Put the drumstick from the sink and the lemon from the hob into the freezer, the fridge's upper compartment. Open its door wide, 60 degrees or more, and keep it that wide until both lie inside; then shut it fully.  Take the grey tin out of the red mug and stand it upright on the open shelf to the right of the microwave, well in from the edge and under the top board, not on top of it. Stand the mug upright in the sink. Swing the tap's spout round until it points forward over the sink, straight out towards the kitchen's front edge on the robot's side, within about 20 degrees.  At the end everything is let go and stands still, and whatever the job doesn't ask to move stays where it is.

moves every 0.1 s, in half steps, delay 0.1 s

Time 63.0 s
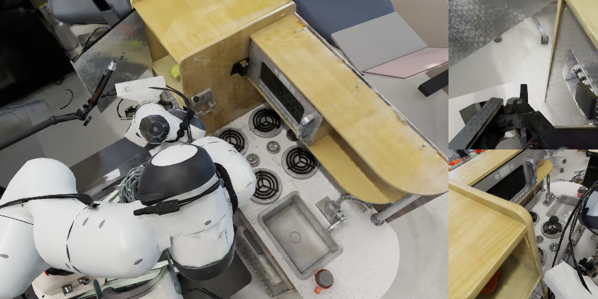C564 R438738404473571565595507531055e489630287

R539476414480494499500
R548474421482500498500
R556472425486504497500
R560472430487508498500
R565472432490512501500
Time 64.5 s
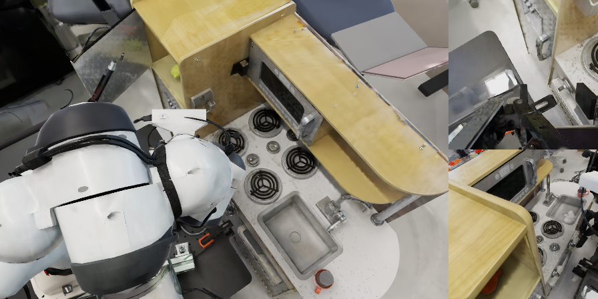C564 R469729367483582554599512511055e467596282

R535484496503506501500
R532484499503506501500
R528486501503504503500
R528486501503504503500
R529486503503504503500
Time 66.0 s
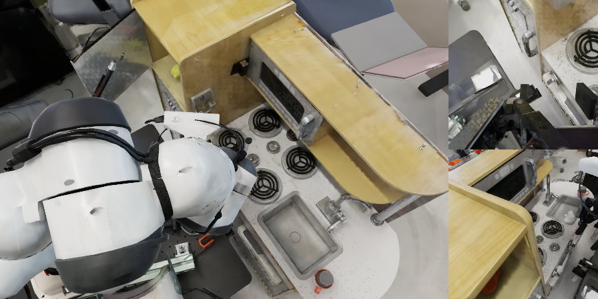C564 R476727364486583555599513506055e465595282

hold
hold
R501502502500504500500e499500498
R508504506497510499500e495496504
R517504513493520498500e486488515
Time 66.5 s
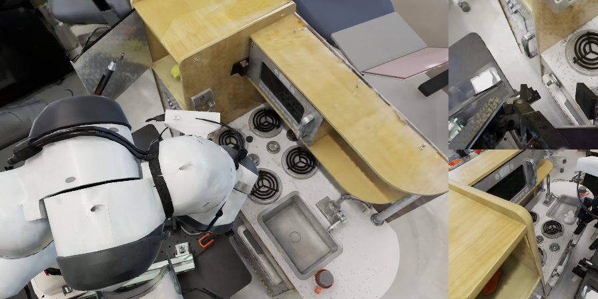C564 R477726365486582555599514505055e465594283

R529508517488530496500e476478528
R543508521480544492500e461468539
R557504522477556489500e444456552
R568492524476566485500e425446559
R580480520479578482500e407438561
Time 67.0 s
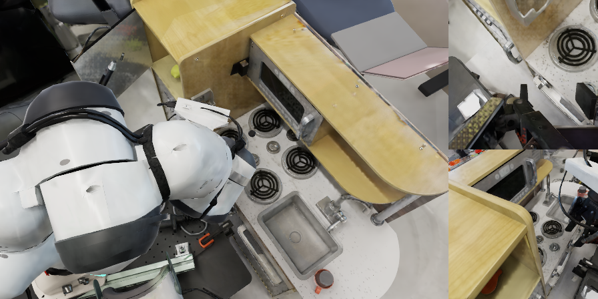C564 R485727371501586551596514476055e461592289

R584466515480588480500e391434558
R587448507485598476500e376434551
R587430499491604474500e361434545
R578412487499610473500e350438532
R570392477509616471500e341444519
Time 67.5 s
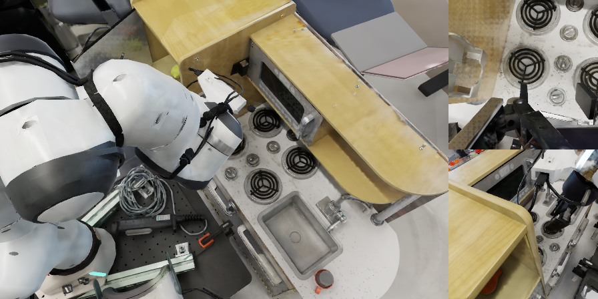C564 R501720378532587537570504429055e447584298

R556376467519620470500e336450499
R536362457528622471500e336458480
R513358447537624474500e337466460
R488360432545622478500e342476444
R465370419550620480500e351486428
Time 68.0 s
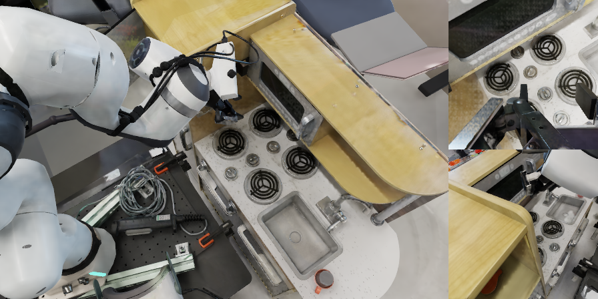C564 R512697379563576513502516401055e423576298

R442384410554618485500e363494413
R421400405556614491500e377504400
R403420401556608497500e393512390
R390440401554602504500e410520384
R380460403552596509500e425526380
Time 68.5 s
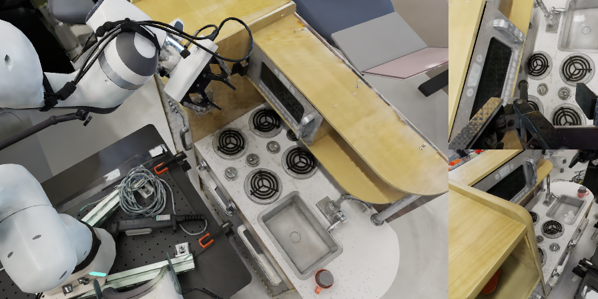C564 R501675370568573492439550438055e402575284

R375476407547588513500e441530383
R373490412540580516500e455532386
R377502417532570518500e469534394
R384508425526562520500e478534404
R397512431520552520500e487532416
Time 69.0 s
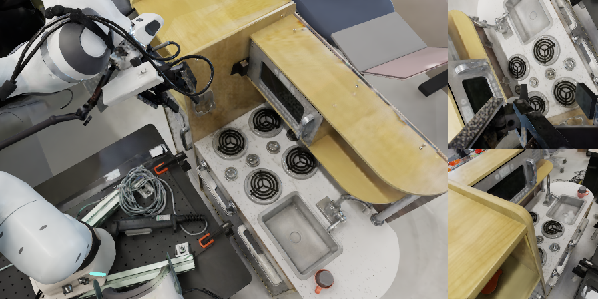C564 R478670360552584486415552495055e393580265

R412514438512542517500e492528431
R432514446505532515500e494524447
R453514453499524509500e495516463
R475512460496516506500e495510480
R487512464492510503500
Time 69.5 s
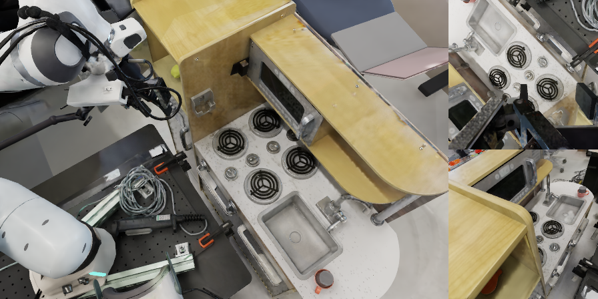C564 R463670355539591487411541521055e393584254

R495512468492506501500
R497512469489504500500
R497510469489504500500
R497510469489504500500
R498508475491504499500
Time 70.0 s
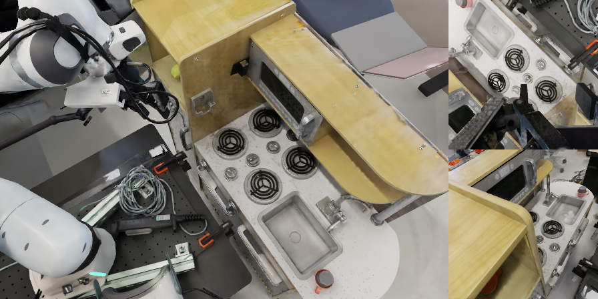C564 R463671354538591485411541522055e393584254

R498504484
R501500491
hold
hold
hold
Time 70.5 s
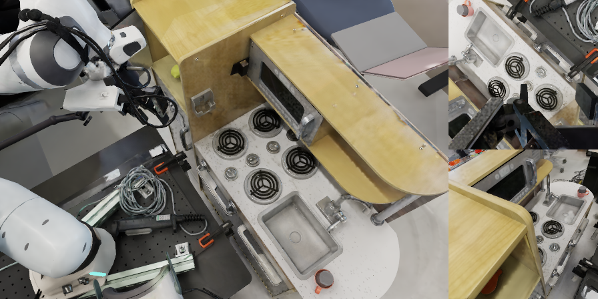C564 R462672351538591482411541522055e392584253

hold
R504498501
R504498501
R504498501
R504500501
R504500501
R504500501
R506500500
R504500501
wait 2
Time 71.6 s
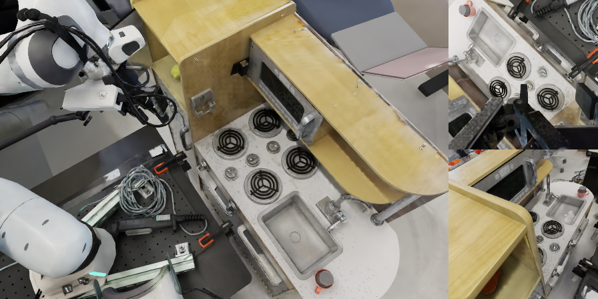C564 R462672351539590481412542522055e392584253

hold
R473492508501504502491
R443484514503510503491
R421478517505512507493
R402472524503516509488
R394470529504516511488
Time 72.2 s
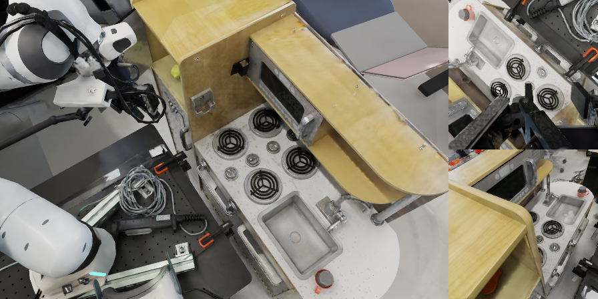C564 R457670352539590480413543526045e391585254

R390470531504518511491
R393470538504518511487
R395472546502520512488
R397474552503520514487
R401476561501520515485
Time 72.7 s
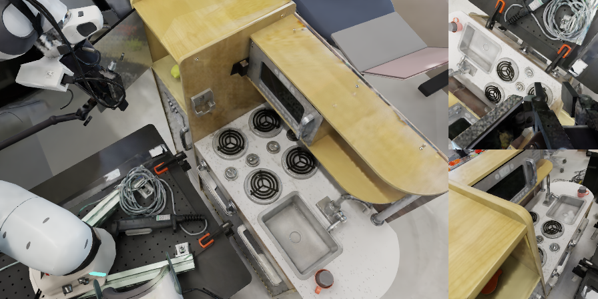C564 R441665358535591479416540537024e391584255

R405478566501520515489
R412478568500520513489
R416480575500520513488
R420482580500520511492
R424482584500522511494
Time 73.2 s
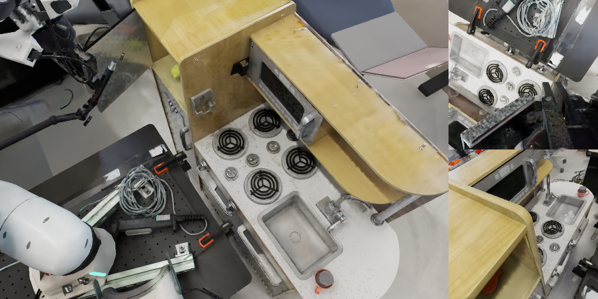C564 R426661370530593479420537548003e394580266

R428486589500522511500
R434488594500522511500
R441490591500522511500
R446496592501524510490
R449502595501524508497
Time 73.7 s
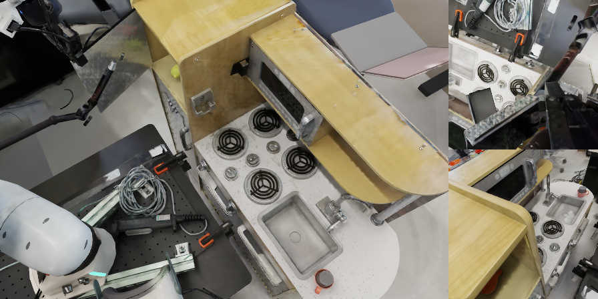C564 R417659384527594479426534557002e398576279

R451504596502524506497
R457512598501522504500
R464516600502522499500
R469520598504522499500
R472526599505522496500
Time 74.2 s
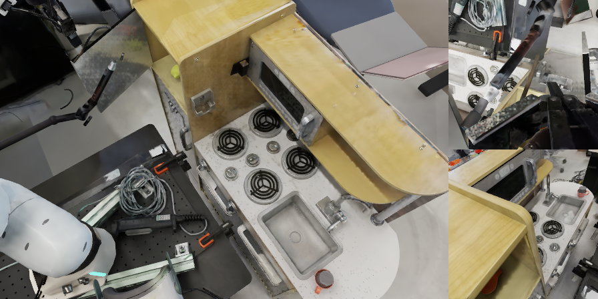C564 R410662400524595479434532568000e404576296

R474530599507522495500
R476534598507522495500
R477542597509522495500
R478550599511524494500
R477554597510524492500
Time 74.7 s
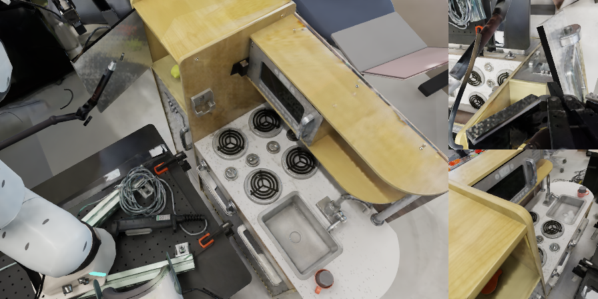C564 R409668416526595480447531579000e411579313

R484562593511524490500
R491568588513524489500
R497570582513524489500
R510570569510522488500
R518566557510520488500
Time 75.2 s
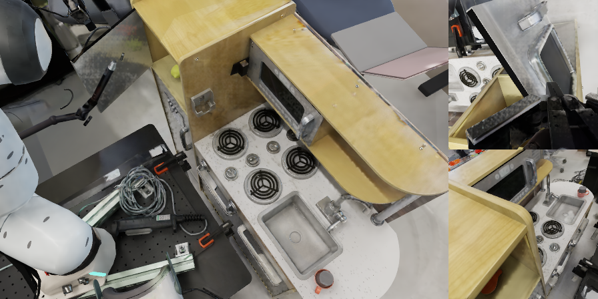C564 R409679429531594483462529588000e416585327

R522546532507514491500
R521526512506508492500
R523508494504502492500
R526500482504500492500
R535500468506498487500
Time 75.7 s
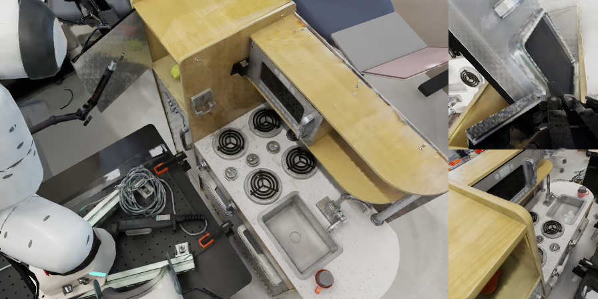C564 R415686433534592482471528591000e418589333

R548498457508496480500
R559498451508496476500
R568496448510494473500
R579496453511494473500
R584494457514494474500
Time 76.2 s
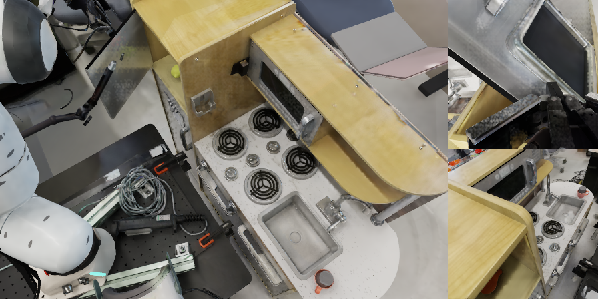C564 R424687429545588486472529592000e417586328

R588494466517494475500
R590494472518494474500
R588494484519492476500
R581494488519492476500
R558496490515494484500
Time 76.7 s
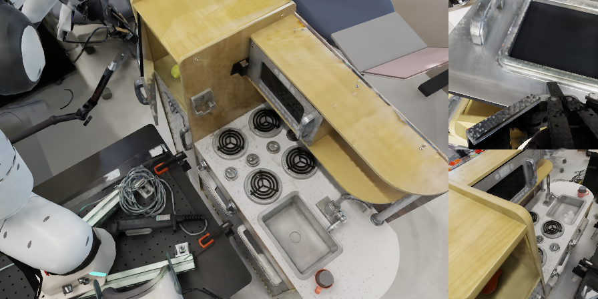C564 R441686427561580497474523594000e416582322

R547496496513494489500
R539496501510494492500
R530494502508496493500
R529496504507496495500
R524496506506496498500
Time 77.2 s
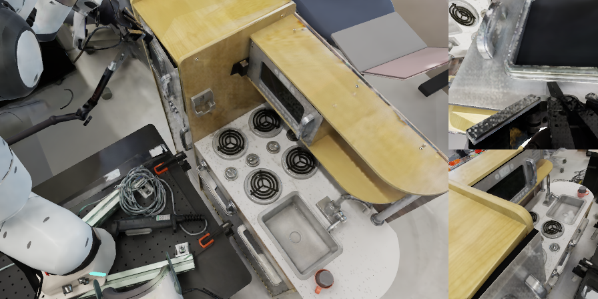C564 R448686428565576502474520594000e417582320

R522498507506496498500
R519500506
R519500506
R525500510
R528500513506496498500
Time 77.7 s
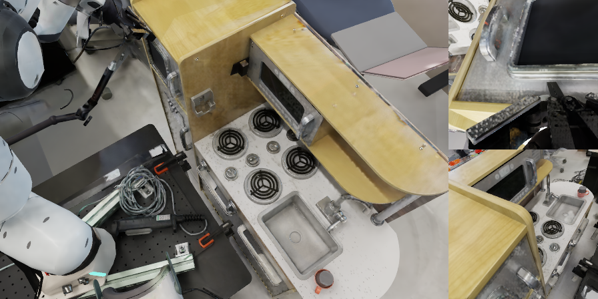C564 R450685428566575503473519594000e417582320

R528500513506496498500
R528500513506496498500
R528500513504496499500
R528500513504496499500
R528500513504496499500
R528500513504496499500
R528500513504496499500
R528500513504496499500
R513492502504496499500
R499486492504496499500
R468460475508500506500
R437434461513506512500
R414408450517512524500
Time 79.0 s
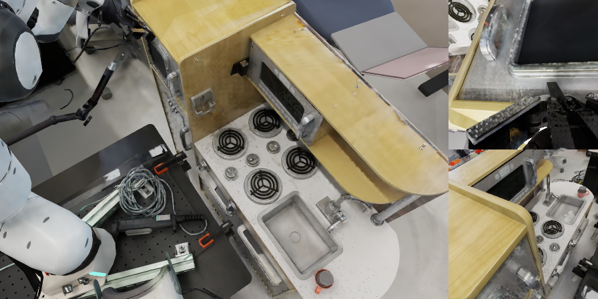C564 R449684428565576504474518595000e416581318

R403390443522518532500
R411384434522518537500
R421386428523518541500
R439394418522518543500
R452398413522518543500
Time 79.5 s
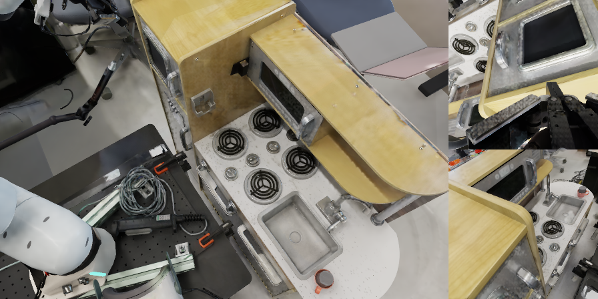C564 R434664421550586508485499599000e408576300

R473410412522516543500
R482420413521514541500
R494436411519514542500
R502446410519514542500
R513456412519514542500
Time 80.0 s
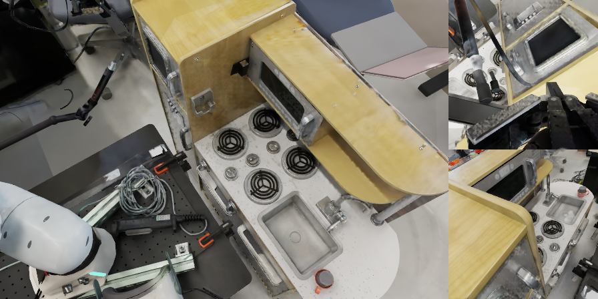C564 R432647408529594515501484599000e402576279

R522462412520512544500
R532472416521512546500
R537478419521512548500
R543490429521512548514
R546500439521510546507
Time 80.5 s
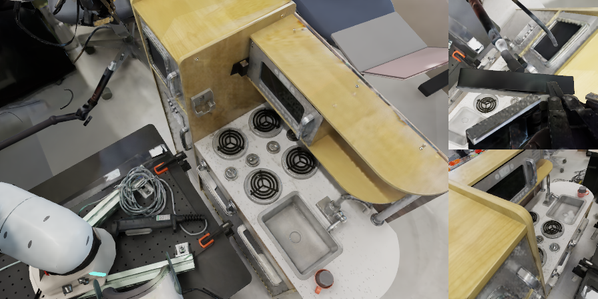C564 R441640395509596525518474595001e401579263

R550510450520510544512
R555518459519510542500
R559526470520510539519
R567530478520510538513
R569532486521512535511
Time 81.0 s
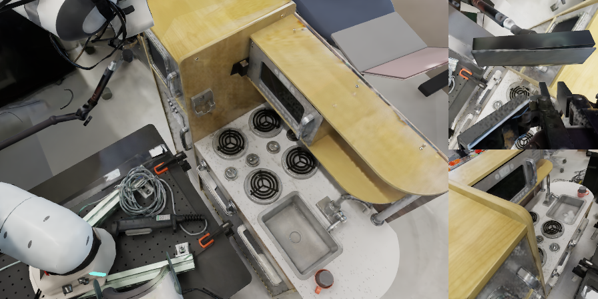C564 R455642385489593534534471590021e403581257

R573536491520512533517
R575540496520514531515
R574542499520514531513
R576546498519514529516
R578546498519514529513
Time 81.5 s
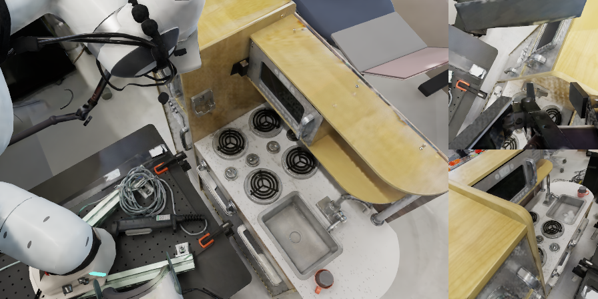C564 R470649381476586544548471583044e408580259

R576544498518516527510
R578542500520516527510
R584540502520518527508
R588540503520520527508
R590544502520520525506
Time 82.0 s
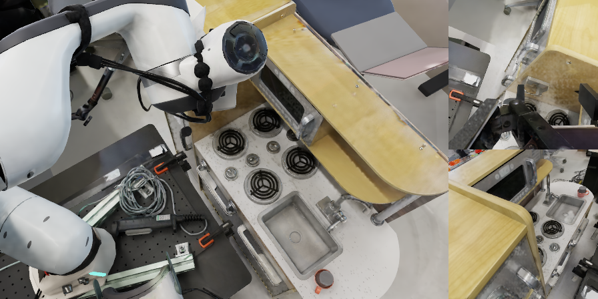C564 R483658377468577555562472574062e415578265

R588546503520520525500
R582546505517520524500
R579546501517520524500
R578548500516520522500
R579548495516520522500
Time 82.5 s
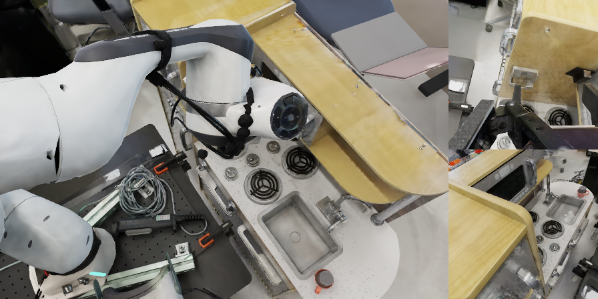C564 R499667374468566568576475560067e423576276

R580550491516522520500
R580552486515524518500
R579554484514524516500
R577556477516528515500
R578558470515530514500
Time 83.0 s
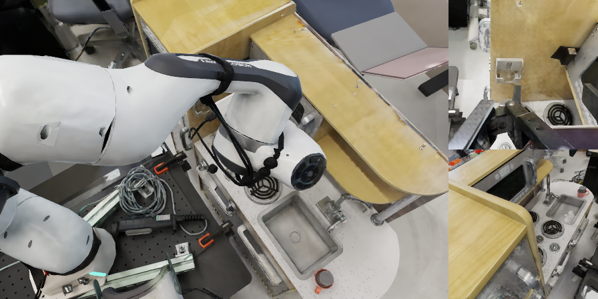C564 R512678369472555579588482543067e432577291

R575558460515534514500
R573558455515536512500
R566550457514534510500
R560550455514534510500
R555550453513534508500
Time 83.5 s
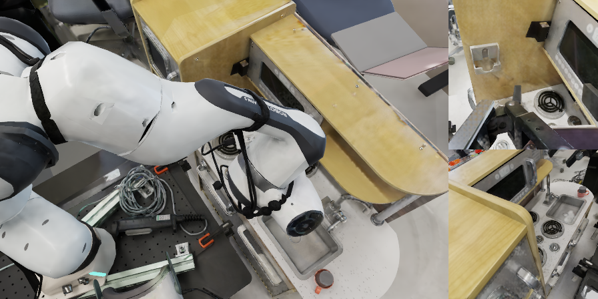C564 R523689361485548587596487524067e439581302

R554552449513536508500
R553554445513536506500
R551554446512536504500
R551556446512534504500
R551556446511534502500
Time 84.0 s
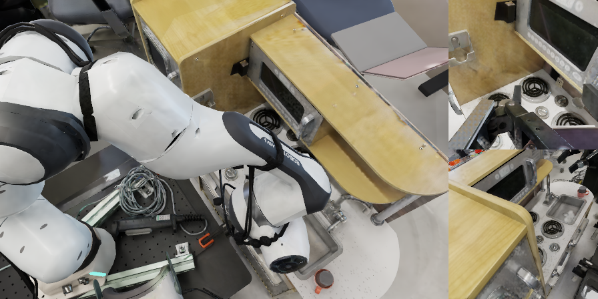C564 R532700350502543590600492501067e447586308

R550554448511532502500
R549554446509532501500
R550554444509530501500
R550552444507530502500
R551552441506528500500
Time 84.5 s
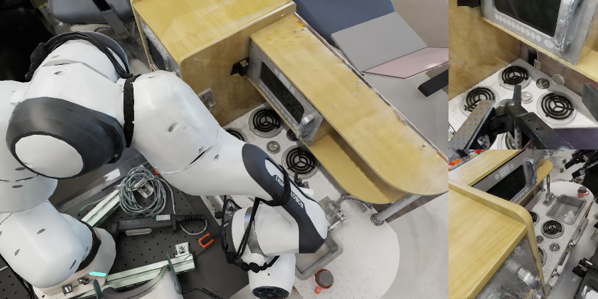C564 R540711339519540589598497481067e456592312

R552552439506528498500
R555550440506526498500
R556552437506526498500
R558552437503524497500
R558552437503524497500
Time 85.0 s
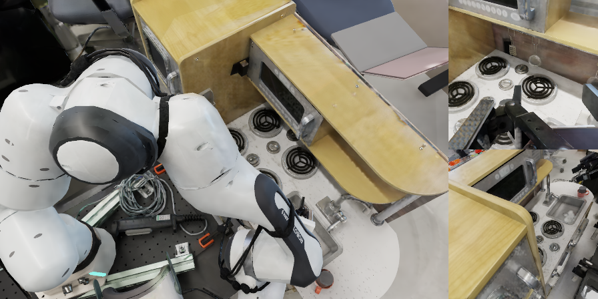C564 R547722327533540586593500464067e465599312

R557552435503522497500
R557552433503522497500
R555550434502520495500
R554550432502520495500
R556550431501520496500
